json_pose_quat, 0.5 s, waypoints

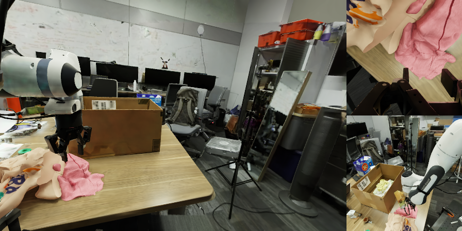R 404 137 143, -4 -2 -100, 96 -29 -3, 47. Camera 3 -260 450, 96 12 -27, 15 -99 9
{"arm": {"position": [0.404, 0.137, 0.143], "rotation": [0.003, -0.803, -0.595, 0.021], "gripper": 0.047}}

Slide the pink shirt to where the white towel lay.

{"arm": {"position": [0.428, 0.153, 0.145], "rotation": [-0.002, -0.806, -0.592, -0.001], "gripper": 0.048}}
